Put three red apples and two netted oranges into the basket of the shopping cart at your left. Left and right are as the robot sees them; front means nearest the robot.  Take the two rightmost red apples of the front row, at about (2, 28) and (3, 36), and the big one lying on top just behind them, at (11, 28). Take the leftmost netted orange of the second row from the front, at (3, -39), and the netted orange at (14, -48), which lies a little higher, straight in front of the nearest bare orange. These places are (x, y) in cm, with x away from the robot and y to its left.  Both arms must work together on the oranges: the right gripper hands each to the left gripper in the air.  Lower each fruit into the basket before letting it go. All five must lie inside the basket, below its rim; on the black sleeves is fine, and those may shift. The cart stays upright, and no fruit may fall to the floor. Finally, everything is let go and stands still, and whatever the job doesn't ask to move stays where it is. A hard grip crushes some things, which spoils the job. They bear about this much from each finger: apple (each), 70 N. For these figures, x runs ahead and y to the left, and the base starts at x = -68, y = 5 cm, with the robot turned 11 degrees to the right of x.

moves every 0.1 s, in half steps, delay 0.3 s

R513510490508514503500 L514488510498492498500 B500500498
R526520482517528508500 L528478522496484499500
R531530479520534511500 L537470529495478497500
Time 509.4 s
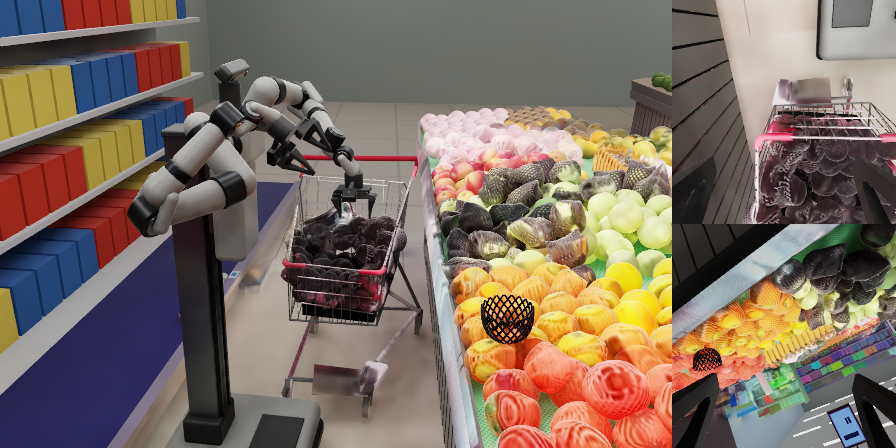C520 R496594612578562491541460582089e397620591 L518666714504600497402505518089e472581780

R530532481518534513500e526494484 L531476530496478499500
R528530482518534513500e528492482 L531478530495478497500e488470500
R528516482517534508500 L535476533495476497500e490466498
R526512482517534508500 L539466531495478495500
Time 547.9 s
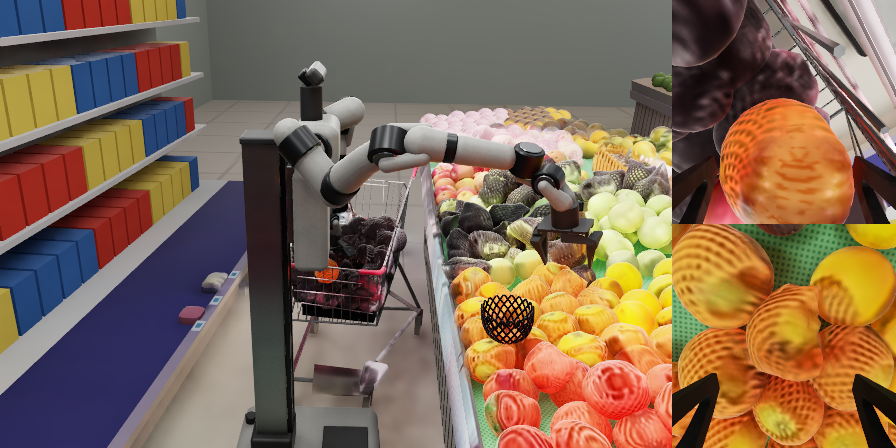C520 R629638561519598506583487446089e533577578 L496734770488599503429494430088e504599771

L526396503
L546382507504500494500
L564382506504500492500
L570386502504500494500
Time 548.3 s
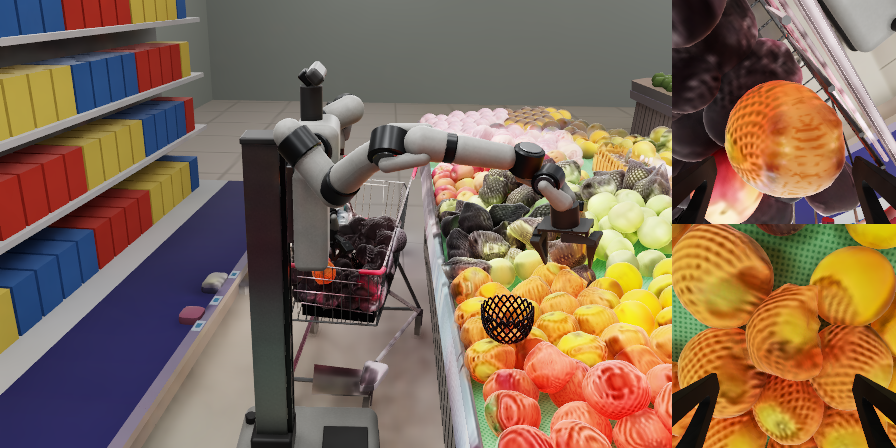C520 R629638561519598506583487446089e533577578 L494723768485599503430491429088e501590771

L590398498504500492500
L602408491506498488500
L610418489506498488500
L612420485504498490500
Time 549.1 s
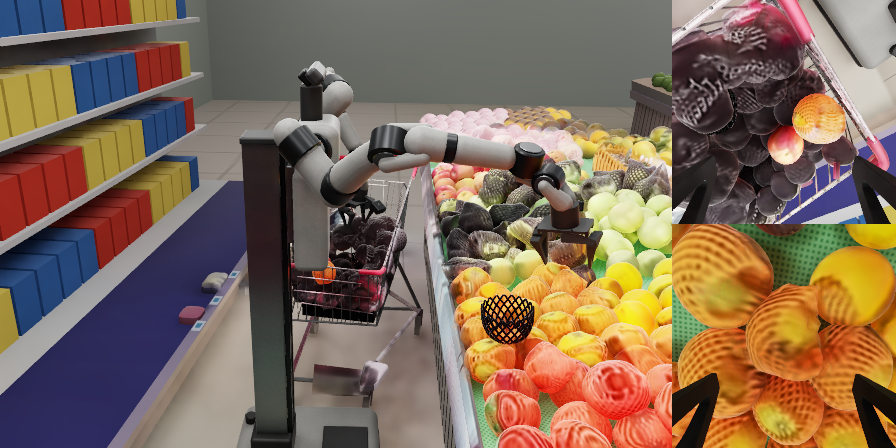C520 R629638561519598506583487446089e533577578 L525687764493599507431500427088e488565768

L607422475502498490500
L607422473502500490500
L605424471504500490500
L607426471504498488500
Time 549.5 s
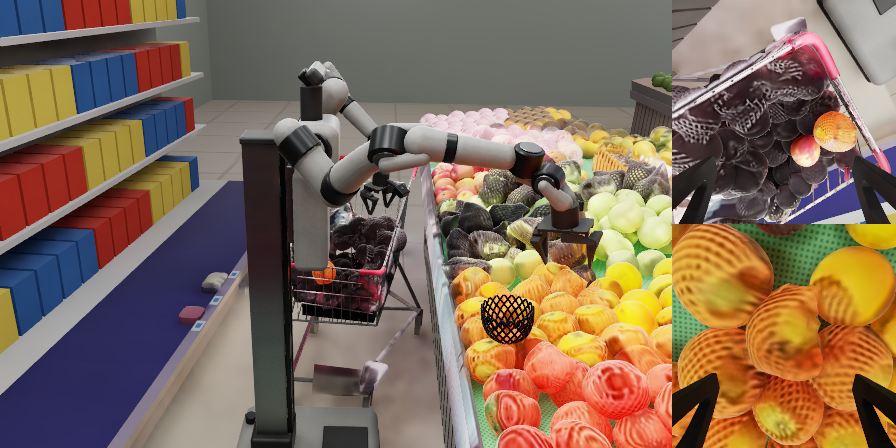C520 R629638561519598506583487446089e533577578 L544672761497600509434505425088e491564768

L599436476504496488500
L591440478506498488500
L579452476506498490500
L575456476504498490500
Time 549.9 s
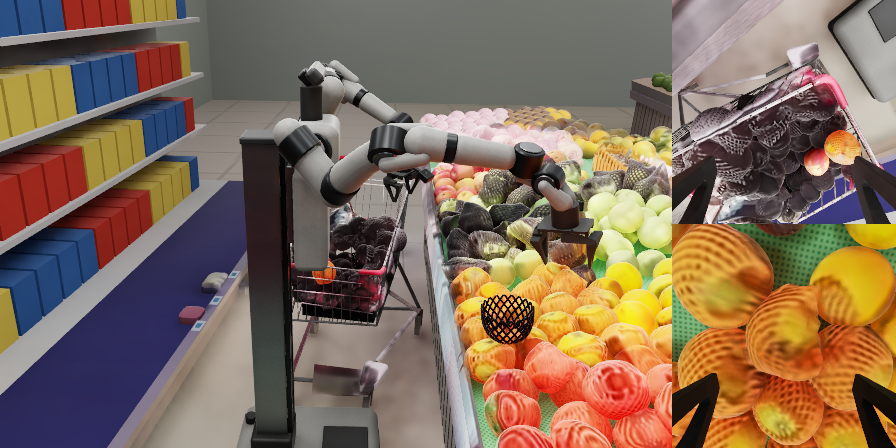C520 R629638561519598506583487446089e533577578 L564659755503599511436510424088e499565768

L571458478504498488500
L571458478506498488500
L567462478506498488500
L559468479504498490500
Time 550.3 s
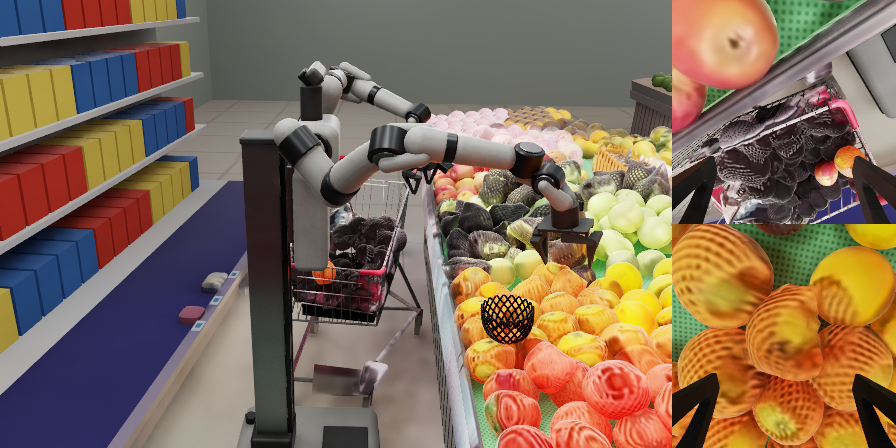C520 R629638561519598506583487446089e533577578 L577652751508599514438516423088e508566767

L548474483502498492500
L530480491
L522488495
L524494497502498496500e514490486
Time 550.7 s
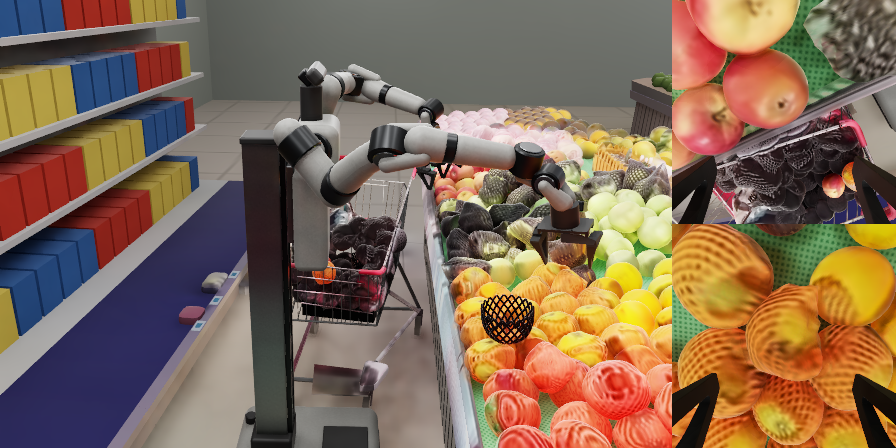C520 R629638561519598506583487446089e533577578 L588647748513598516441521422088e515568765

L526500497502498494500e516492486
L524500495502500494500
L520494498
L514500500
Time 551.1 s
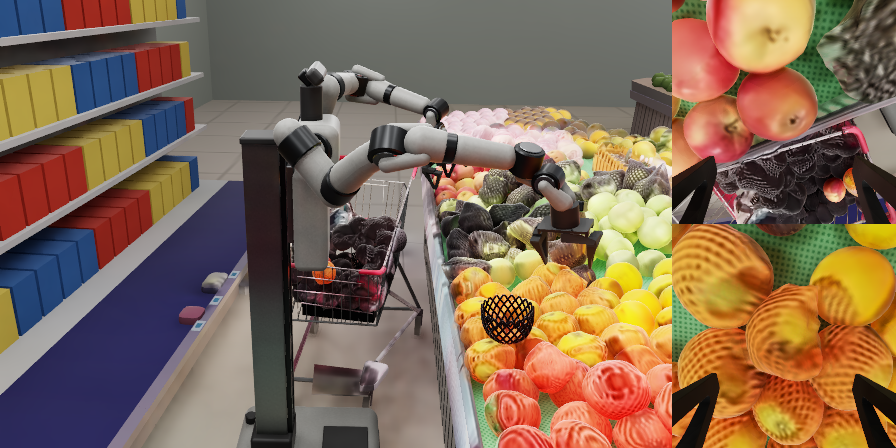C520 R629638561519598506583487446089e533577578 L590648748513598518443522421088e518568763

L512502502
L512504502
L510506502
L510508502e504494492
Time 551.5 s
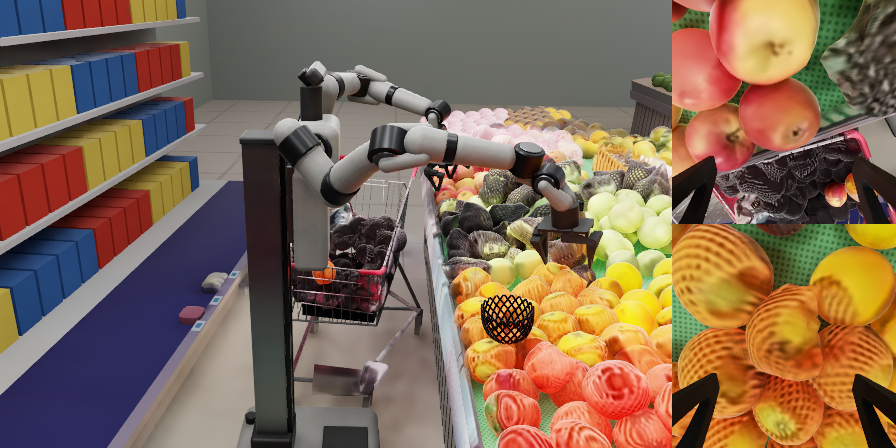C520 R629638561519598506583487446089e533577578 L592648747515597517443523421088e519568762

L512504504e504490492
L510496502
L518482496500502494500
L512488498
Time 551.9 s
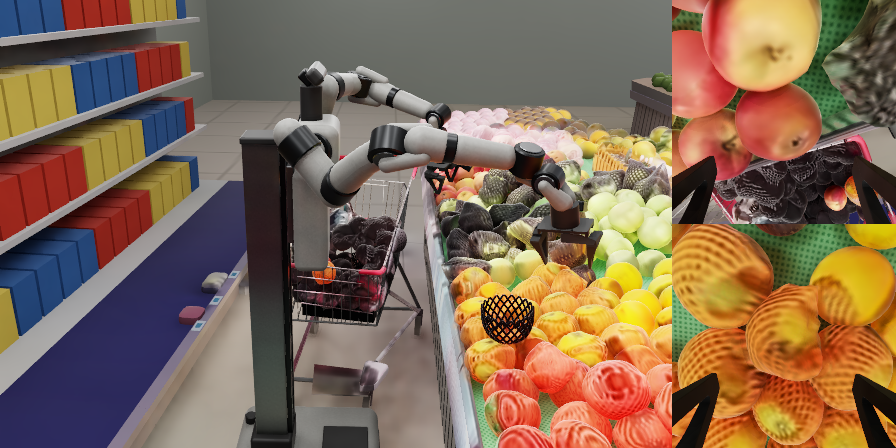C520 R629638561519598506583487446089e533577578 L591653748513598518443522421088e520569762

L510490498
L510490498
L508492498
L506494500
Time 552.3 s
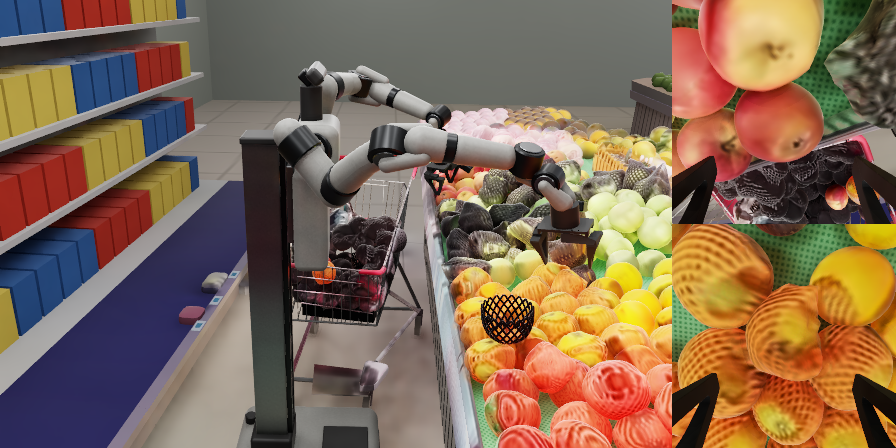C520 R629638561519598506583487446089e533577578 L592652748514597518443522421088e520568761

L502498500
L502498500
hold
hold
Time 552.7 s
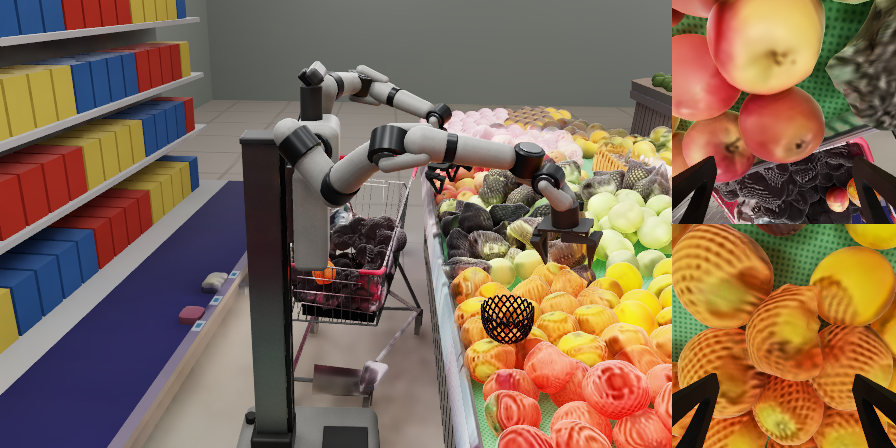C520 R629638561519598506583487446089e533578579 L593651747515597517443523421088e520568761

R506520504500502500491 L506518504500500498494
R514536508500500500491 L510534508500500498494
R514544510500500502489 L508540510
R508542506500500502495 L502540508
R506530504 L502532504
R506524502e510500510 L498530506
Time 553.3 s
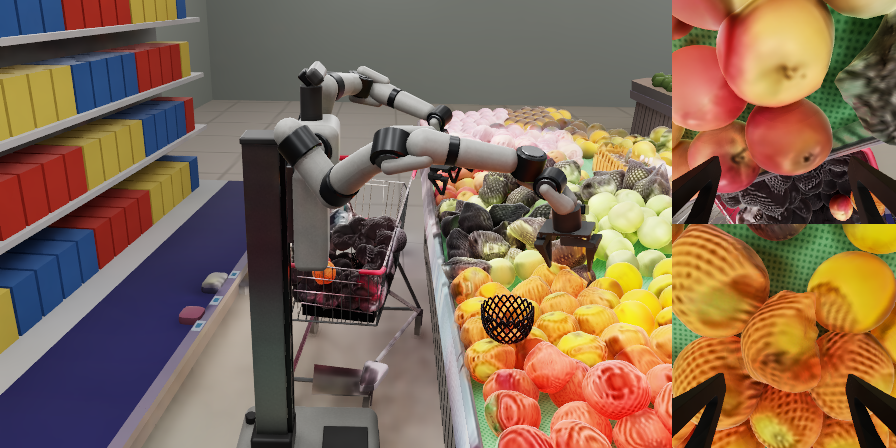C520 R631643562519598507583488446078e535580580 L596654748517597517443524421083e521569761

R506520502e510496510 L498526504
R504516498 L498522506
R506508500 L498520504
R504510500 L496518504
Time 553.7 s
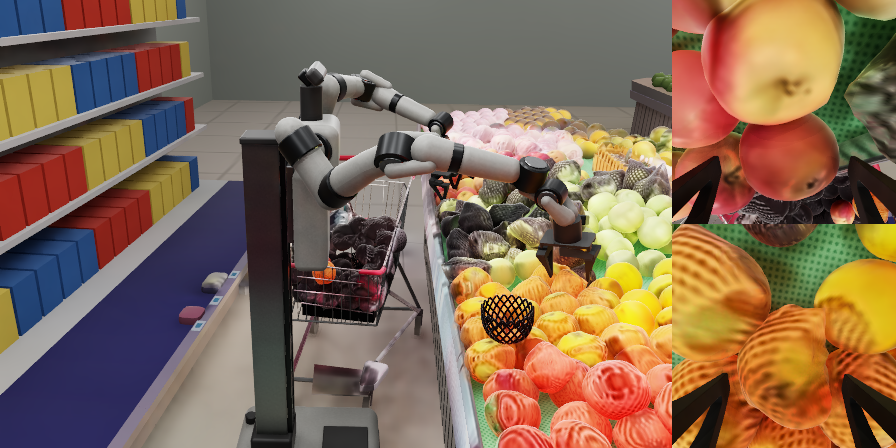C520 R632649562518598507583489446075e537582581 L597658749517597517443524421083e523572761

R502518500 L496520504
R502518500 L496520506
R502512500 L496516504
R502508500e504494506 L494510502
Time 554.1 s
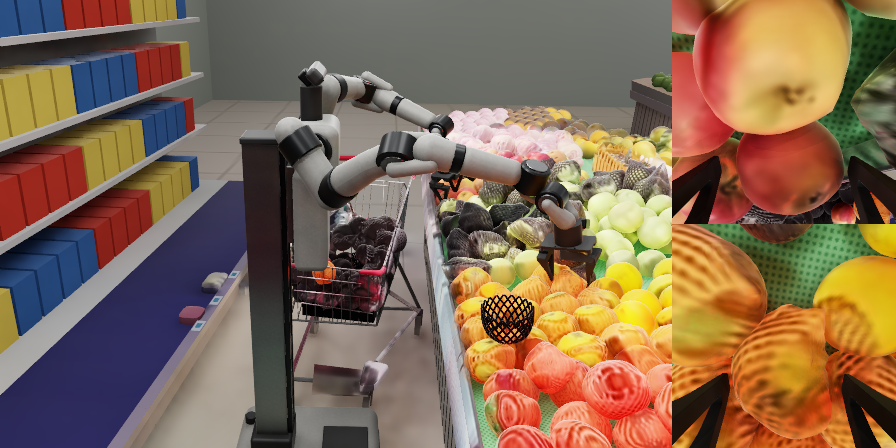C520 R633650563519598507583488446075e538582582 L597660749517597517443524421083e524573761

R502506500e504494506 L494508504
L494508504
L494508504
L494508502
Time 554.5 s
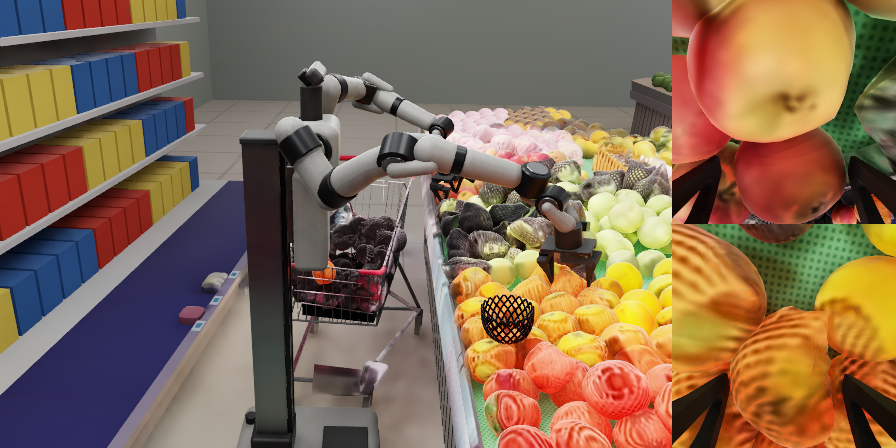C520 R633650563519598507583488446075e538583583 L598661749517597517443524421083e524573761

L496506504
L496504502
hold
hold
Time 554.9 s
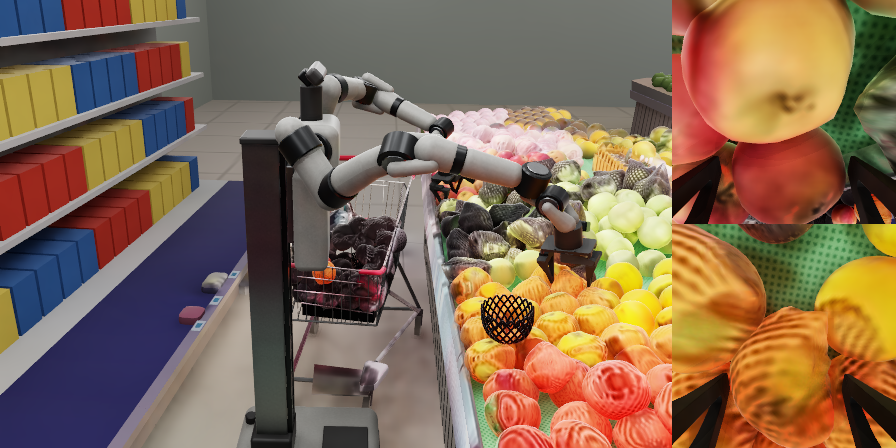C520 R633650563519598507583488446075e539582583 L597662749517597517443524422083e524574761

R500502498498500498491 L500500502500500502491
R500500498498500498491 L502500504500500502491
R500500498500500500482 L504500508500500500482
R498500496500500502482 L504498508500500500482
R498492498500500502482 L502488506502500500482
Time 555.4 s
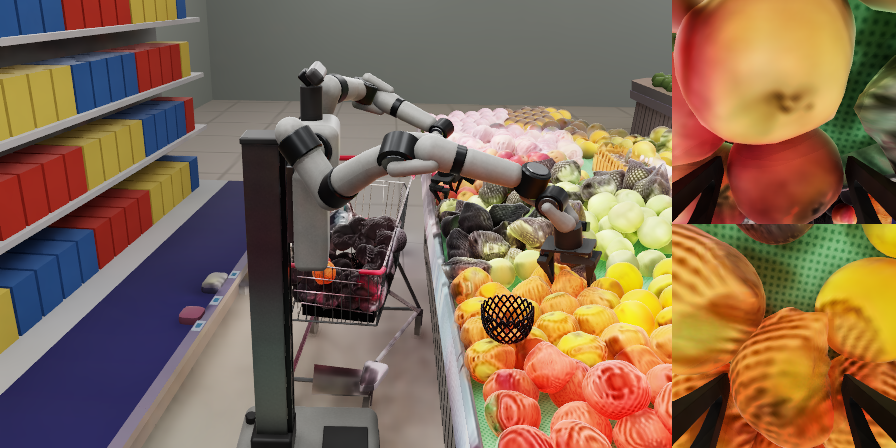C520 R633651563520598507583487446073e539582583 L597662749516597517442523422078e524574761

R498480498500500500491 L502478506502500498491
R496466498500500500491 L500468504500500498491
R496452498500500500491 L498460504500498500491
R484416500 L484424506502498500482
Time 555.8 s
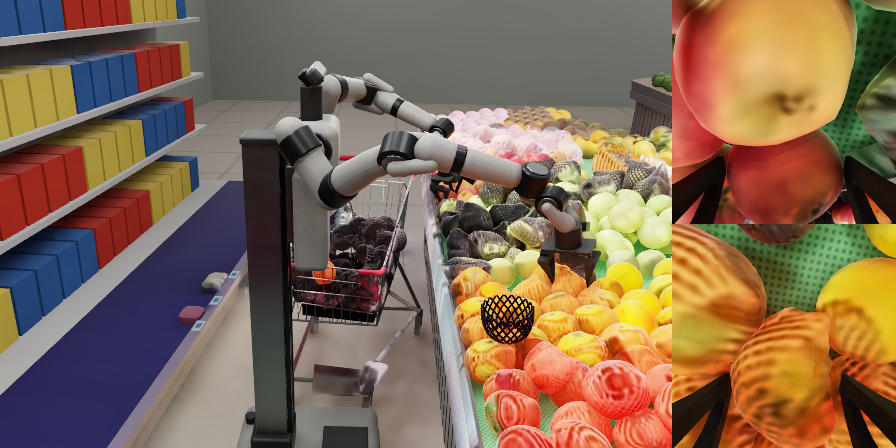C520 R633650563519598507583487446072e538581583 L597662750516597517442523422076e524573761

R472388499 L470396505502498500482
R482410496 L478420507500498498482
R494454494500504496482 L496464502498498496482
R492498494500504502482 L500494492498500500491
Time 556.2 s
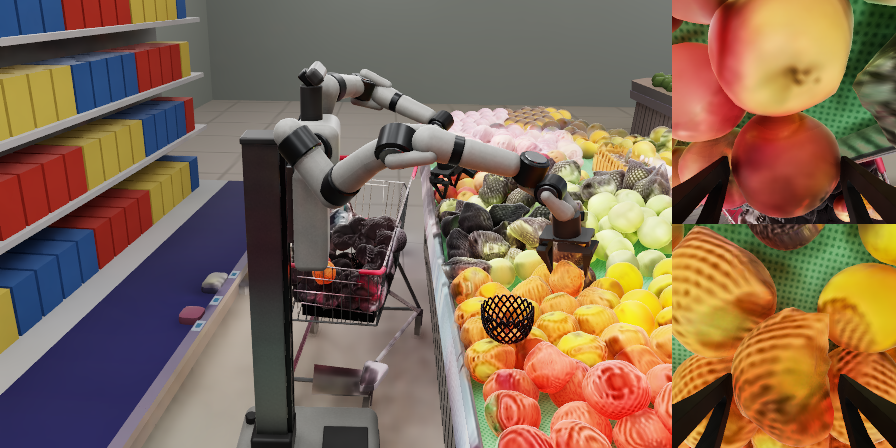C520 R630640565518598507584488448068e536576582 L594651751515597519442524422070e521569761

R490510494502502504482 L502496492498500500491
R500500500500500500482 L500500500500500500491
R500500500500500500482
R498502500500500500482
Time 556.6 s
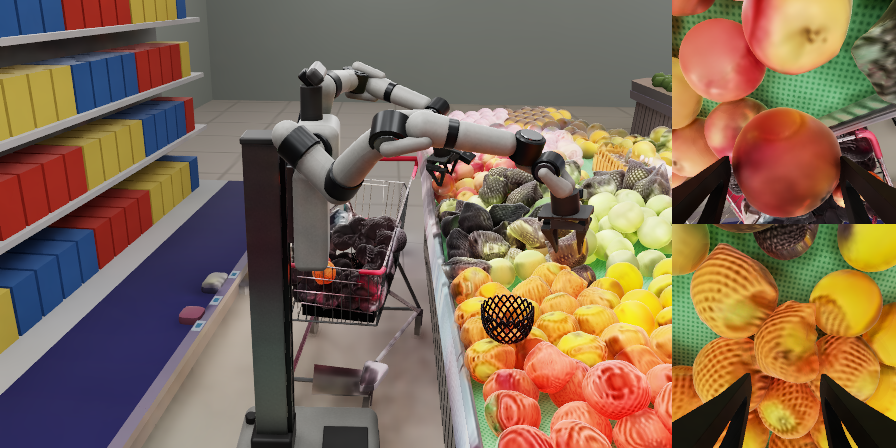C520 R631633565520598507584486448040e533570581 L593646752516597519443525422070e517565762

R498502498500500502485
R498500496500500500540 L502492494
R498502498500500502540 L502490490498502500490
R496504490500502502540 L502492492
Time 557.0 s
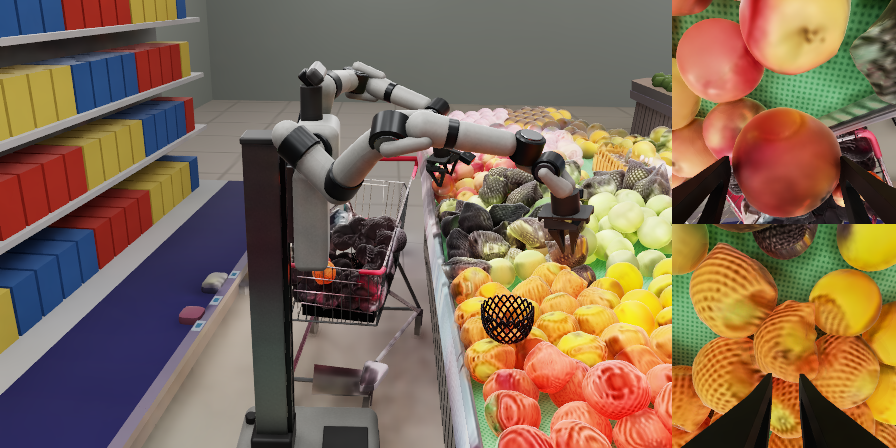C520 R631633565520598507584486447010e533571581 L593647752516597519443525422070e517565762

R494506484500502502540 L502494494
R496510484500502504537 L502492496
R496514484502500504523 L502492496
R498520492502500504508 L504492496
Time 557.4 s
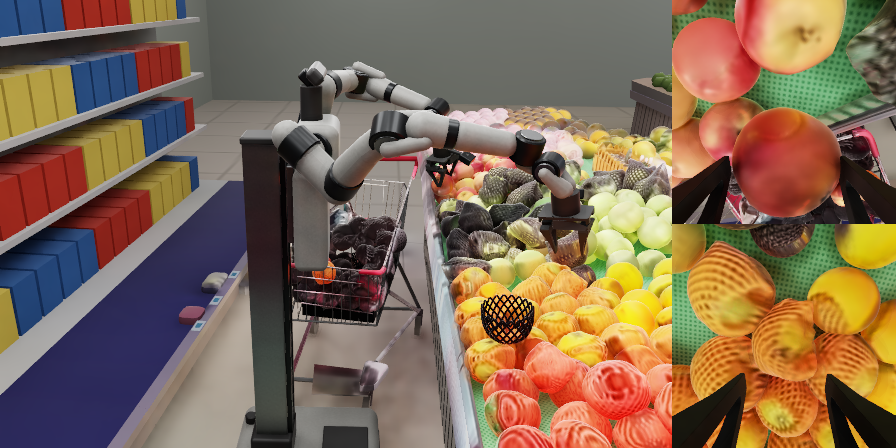C520 R631633564521598506584486447067e534571581 L593647751515597518443524421070e517565762

R498520500 L504492496
R500518500 L504494496e500486490
R502514500 L502496498e500486490
R502514502 L504496498
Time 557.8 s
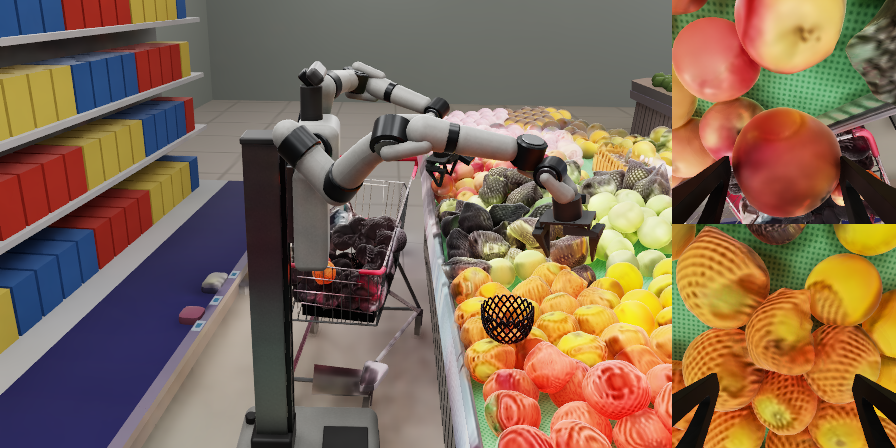C520 R630635561520598506583487446089e534573581 L593647751515597518443524421070e517565762

R502514506 L504496502
R502512506 L498504502
R504508504 L496504502
R504502504
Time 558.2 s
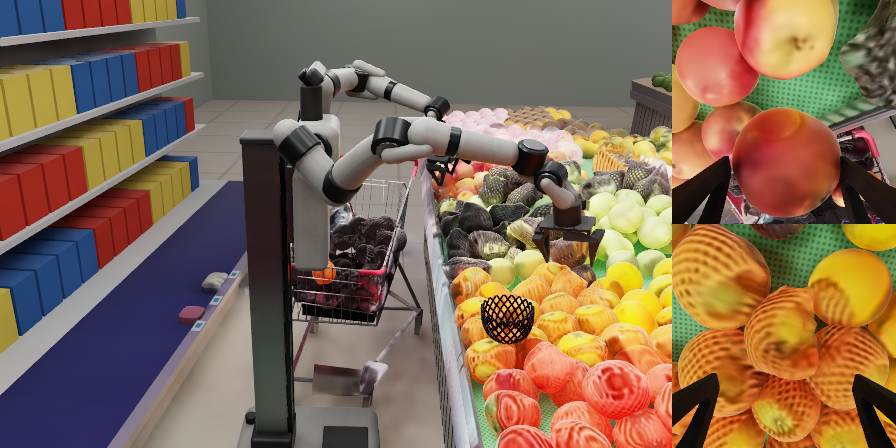C520 R630638561518598506583488446089e535574581 L593645750516597518442524422070e517564761

R504500504
R504498504
R504498504
R504498504
